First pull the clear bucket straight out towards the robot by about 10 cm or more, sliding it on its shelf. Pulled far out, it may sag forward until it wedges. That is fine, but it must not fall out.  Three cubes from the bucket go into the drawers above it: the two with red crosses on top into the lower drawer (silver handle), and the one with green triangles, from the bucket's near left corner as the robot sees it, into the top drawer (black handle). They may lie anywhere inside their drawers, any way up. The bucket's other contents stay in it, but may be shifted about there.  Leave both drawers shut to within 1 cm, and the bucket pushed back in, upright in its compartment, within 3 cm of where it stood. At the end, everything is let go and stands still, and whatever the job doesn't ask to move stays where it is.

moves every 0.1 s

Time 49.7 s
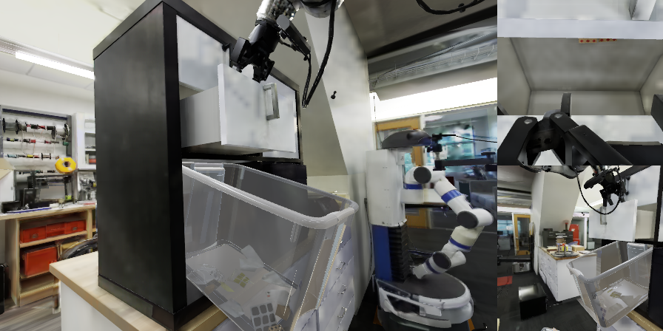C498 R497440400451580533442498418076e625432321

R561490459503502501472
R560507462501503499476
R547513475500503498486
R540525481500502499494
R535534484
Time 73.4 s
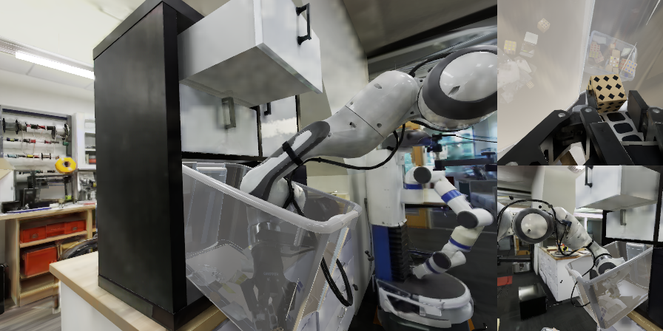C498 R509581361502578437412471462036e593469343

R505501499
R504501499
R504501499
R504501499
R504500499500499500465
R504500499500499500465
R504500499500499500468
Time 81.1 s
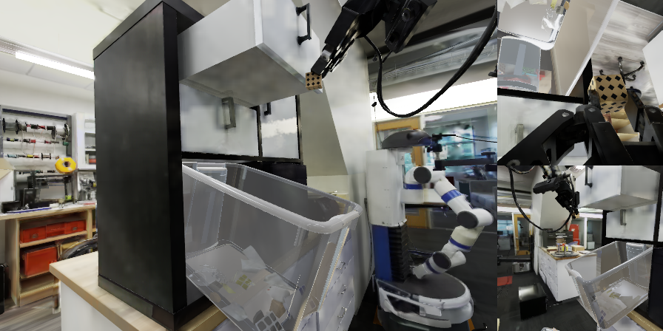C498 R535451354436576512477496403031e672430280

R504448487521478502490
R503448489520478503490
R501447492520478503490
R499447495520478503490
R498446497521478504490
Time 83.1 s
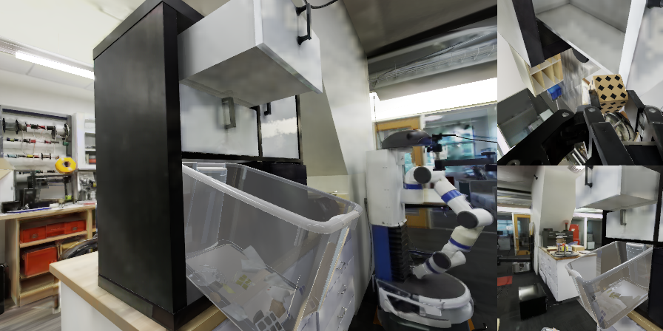C498 R526388359416554508548580464031e661425301

R473496533527488493490
R473499533527488493490
R473501533527489492490
R473503533527489491490
R473505533527489490490
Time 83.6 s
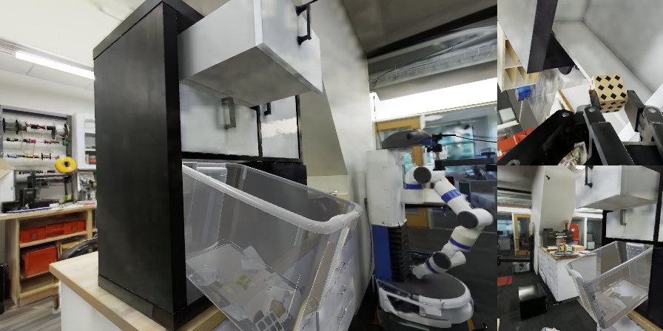C498 R520389369420558512558581493031e650425306

R473507534527488490490
R472510535526488489490
R471512536526489488490
R471516537525490488490
R470520538524490487490
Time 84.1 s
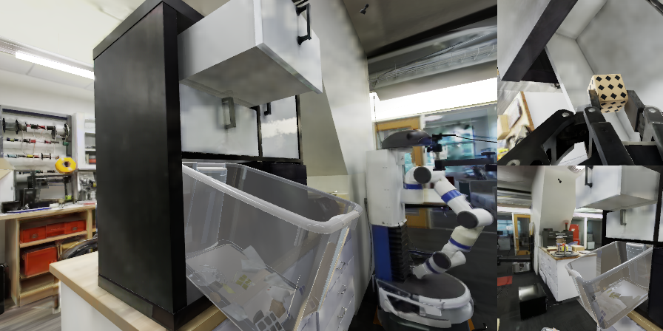C498 R511395381426565518567569527031e635427312

R475517533519493490490
R478522532514497491490
R480526531510500491490
R481531531507501491490
R484523525506501493490
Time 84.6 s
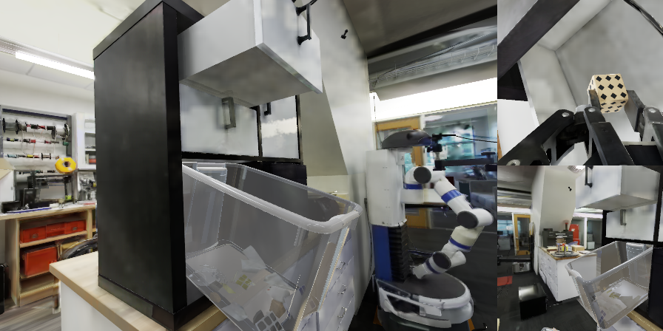C498 R503406391433571523573557537031e625431317

R486527523502505494490
R488530520499508495490
R490532518497510495490
R492525514498509496490
R494523512497508497490
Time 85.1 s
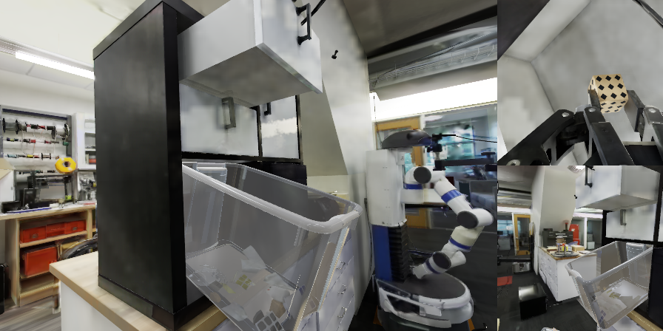C498 R499417396439575525579554529031e620434320

R496520509497508498490
R498519509497508498490
R498518508498507499490
R498515506499506499490
R498512506500505499490
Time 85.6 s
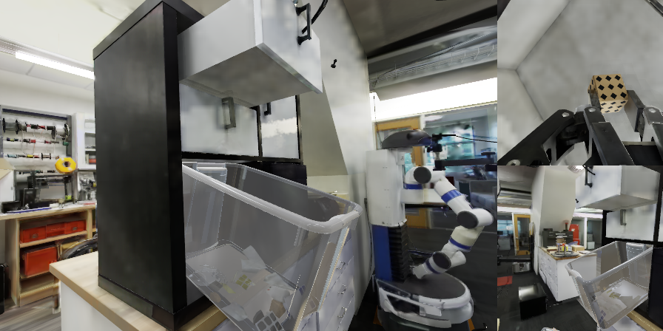C498 R499424398443578525582553521031e619434320

R497510505500505500490
R496509504500505500490
R496510504500505501490
R495509504501504501490
R495506504502503501490
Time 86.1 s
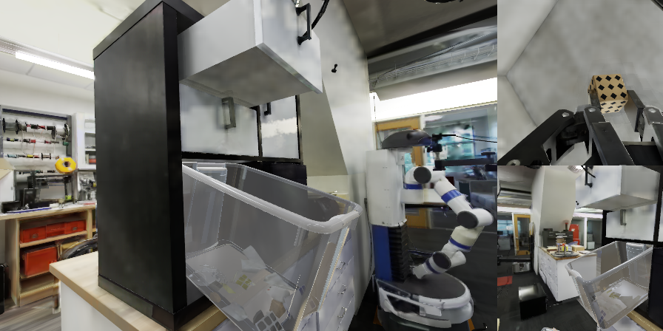C498 R499427399445580525583553516031e619434320

R496503502502502501490
R496500502503502501490
R496499501503502501490
R496499501503502501517
R495499501503502501517
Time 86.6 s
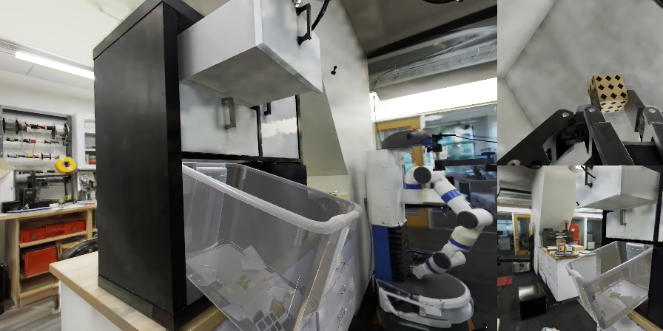C498 R499428400445579526583553515034e619434320

R496500500502501501517
R498500500501501501510
hold
R502500501
R503500500
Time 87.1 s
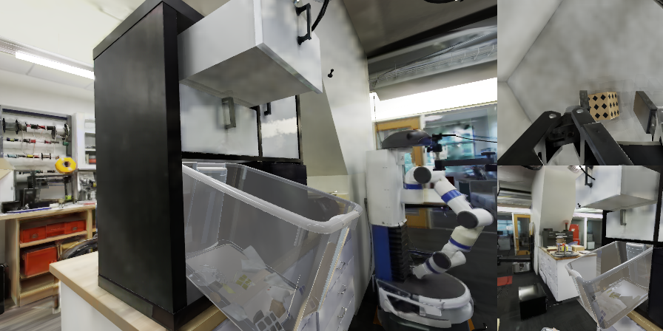C498 R498428400445579528583554515048e619434319

R502500499
hold
hold
hold
hold
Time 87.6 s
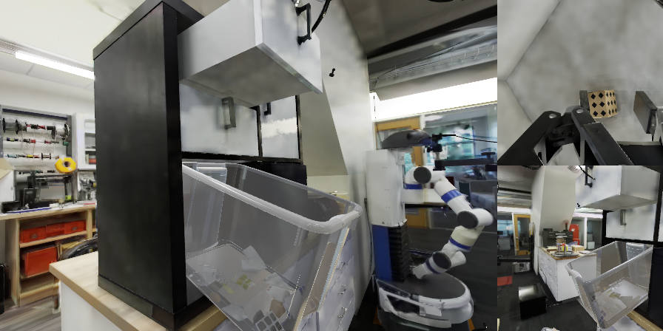C498 R498428400444579527583554515048e620433319

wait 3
R501485497504495501500
R502471494507491501500
R506451487511486503500
R509437482513483505500
R514432473509484507500
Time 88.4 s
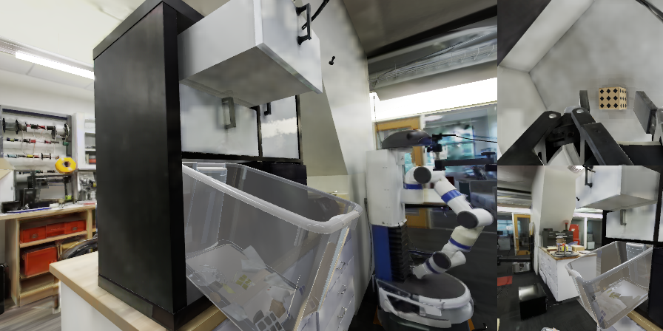C498 R499417398440574530580554527048e621433318

R519432468505487509500
R526440459496493510500
R531447453488497510500
R532462451483500509500
R531473453481502507500
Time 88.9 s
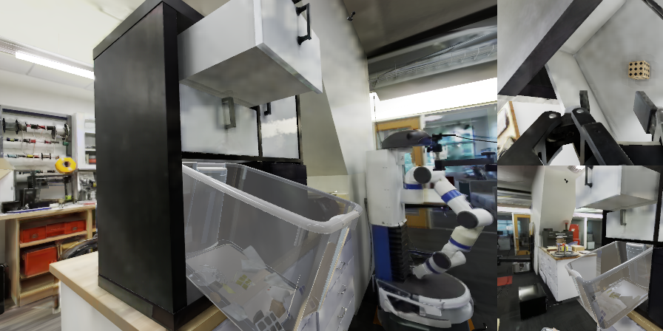C498 R508393385428564525569566530048e629429315

R527484458481503505500
R527495458481503503500
R528501457481504502500
R531505454481504502500
R533515455485504499500
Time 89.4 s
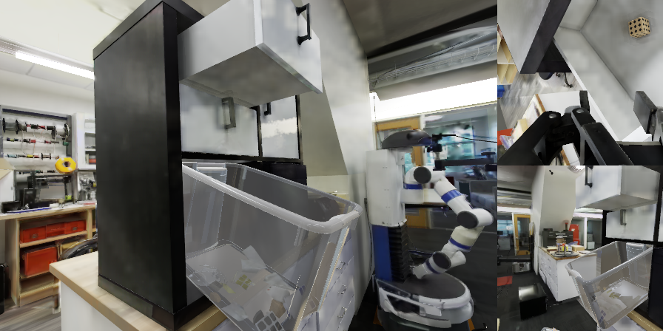C498 R519387371424563516565575508048e642426309

R535524457488504497500
R536531460491505495500
R527526469494504496500
R524531476498505496500
R521536482502507496500
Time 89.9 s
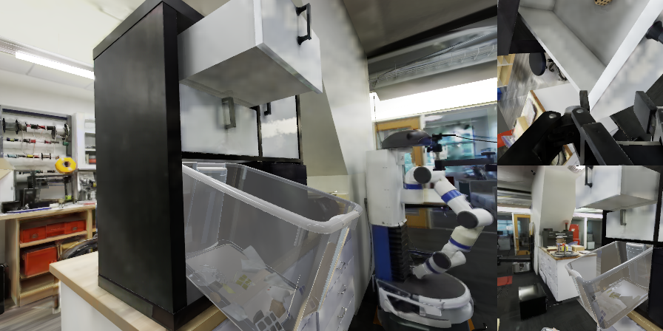C498 R530395360428568515569573497048e658425302

R521543484504509495500
R517535487503507496500
R515537492505512499500
R514540499507517502500
R510532501506514502500
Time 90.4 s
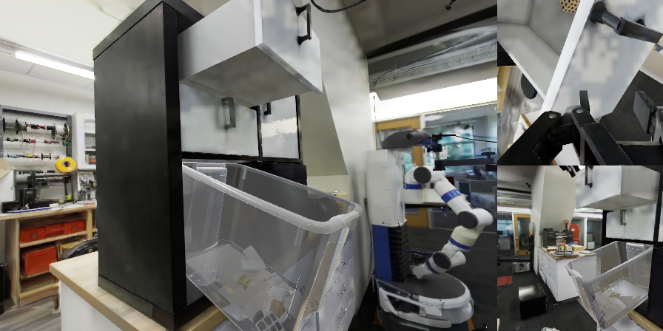C498 R534408356433569528570571492048e669427294

R506528502506515506500
R503520507506516510500
R502513508506517512500
R503510507505515513500
R500505508504512510500
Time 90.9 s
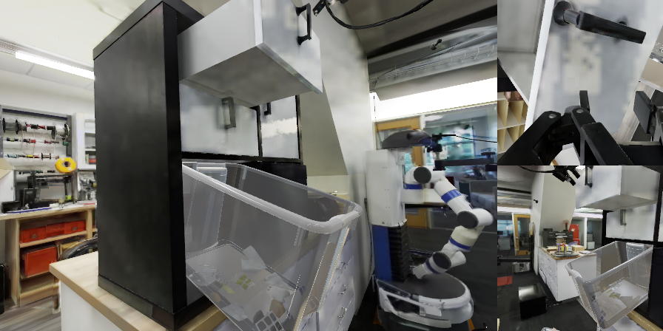C498 R533415357431558544558580485048e676429286

R497502511503509508500
R493500513502506504500
R490498515501504502500
R488497515501503501500
R486496515
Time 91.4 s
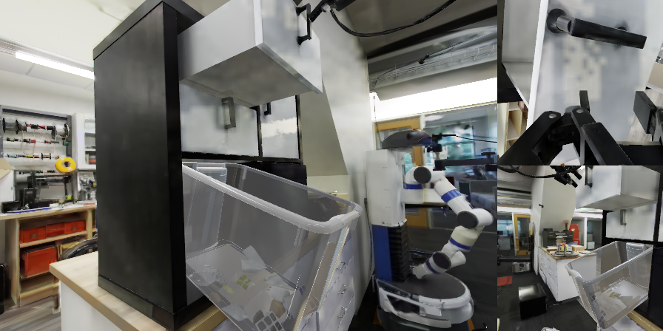C498 R531416360431553548553583484048e675430284

R482495517
R479494519
R470493526
R461492532
R467492528
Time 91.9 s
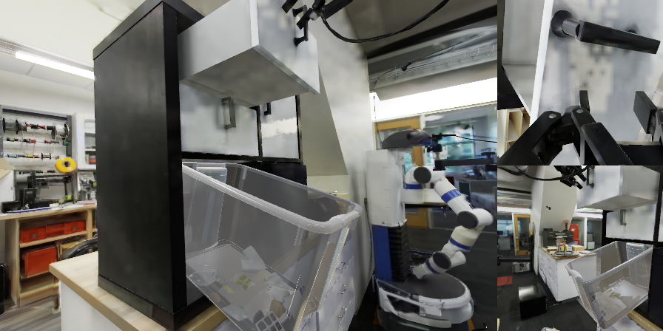C498 R525417364431553549553583484048e670428287

R461492533
R456492536
R462492532
R458492535
R455492537
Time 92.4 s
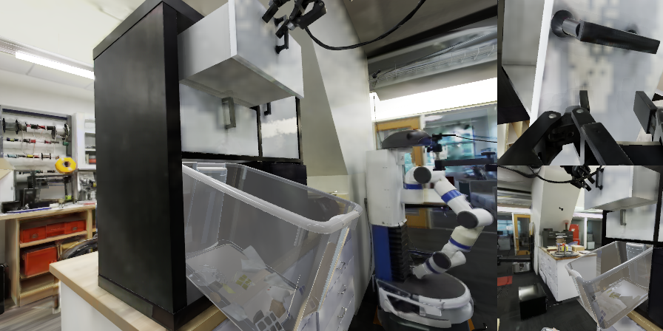C498 R515417371431553549553583484048e660425293

R462492532
R458492535
R455492538
R462492533
R459492536
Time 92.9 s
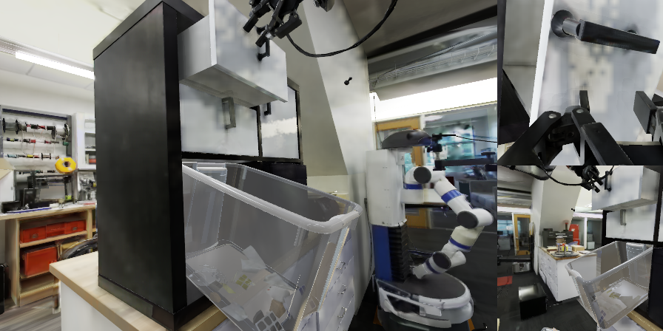C498 R504417379431554549553583484048e649425300

R456492538
R463492533
R460492535
R461492535
R463492533
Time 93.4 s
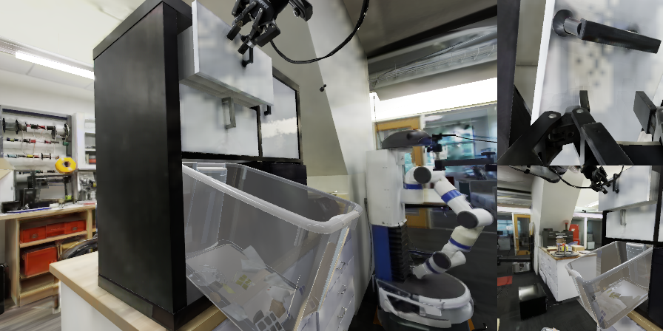C498 R494417386431553550553584485048e638426307

R466493532
R470494530
R474494527
R478494524
R482495522
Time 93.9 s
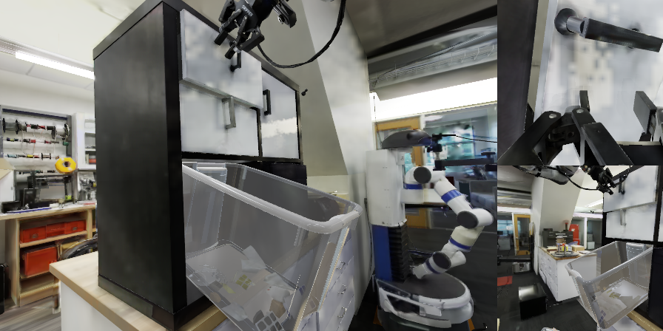C498 R486416392431552550552584485048e629429312

R487495519
R488496518
R489497518
R489497519
R488498519
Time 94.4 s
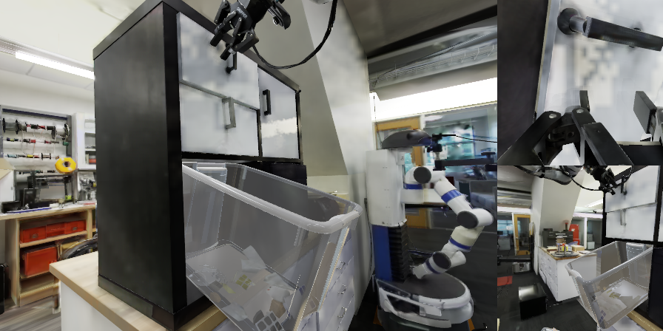C498 R482416394431552550552584484048e625431315

R490498518
R492498516
R494498515
R496498514
R497498513
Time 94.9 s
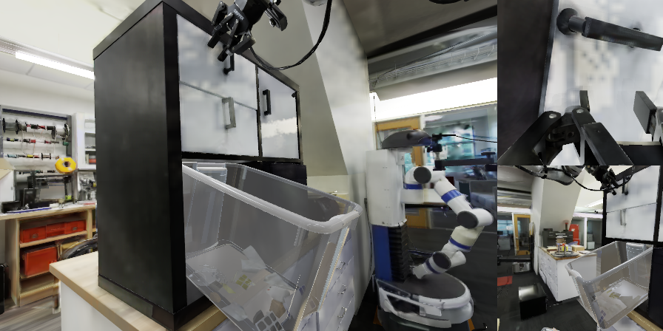C498 R481416395431552550552584484048e623432316

R498497512
R499495510
R499494508
R499494508
R499494508
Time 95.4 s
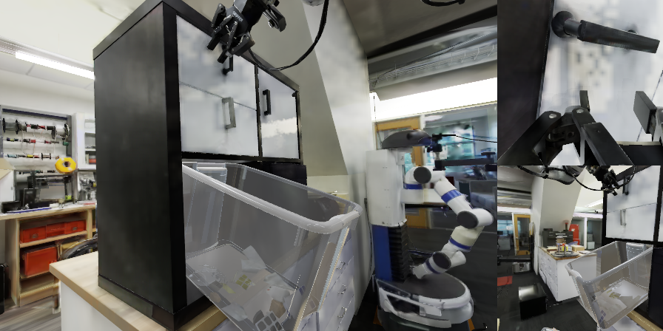C498 R480417396432554549554583483048e622432317

R499494508
R499494508
R499494508
R499494508
R499494508
R499494508
R499494508
R510498500
R520502493
R531509485499501503500
R541513476497502505500
R547515469495502506500
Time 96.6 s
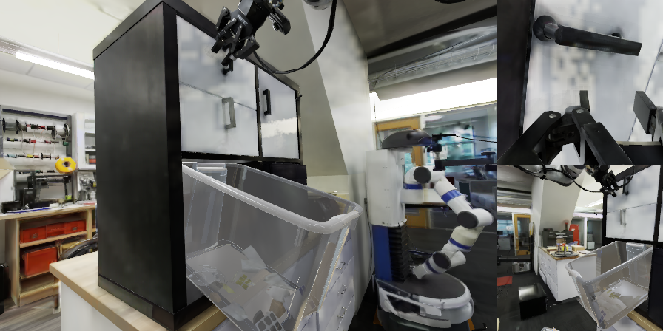C498 R484420395432554550553583482048e627430314

R551521466493502505500
R553527467493502504500
R553531469492503503500
R543524476494503503500
R542525479495503502500
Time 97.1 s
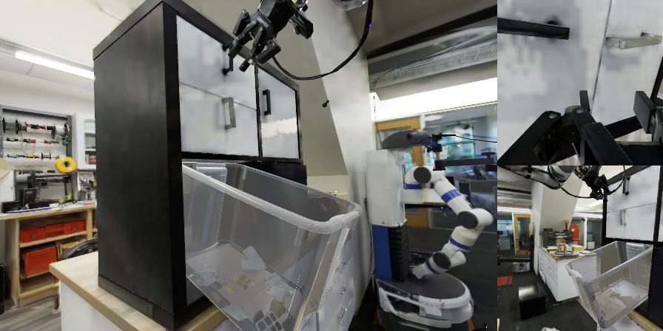C498 R496429386433557548552582476048e640426305

R542527480495502501500
R544531479494502501500
R537523483495502502500
R538523483496502501500
R539526483496502500500
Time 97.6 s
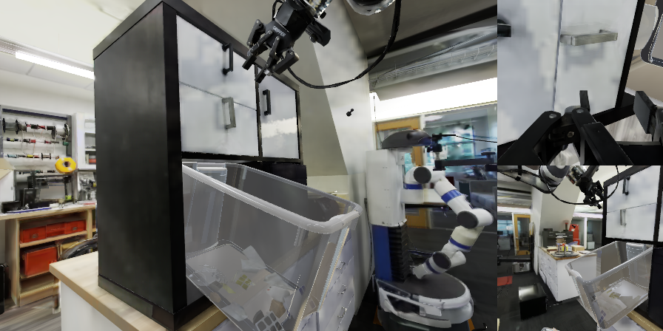C498 R504438382436561546555579473048e648425300

R542531481495502500500
R536523485496502501500
R537524484496502501500
R538526483496502500500
R540531481495502500500
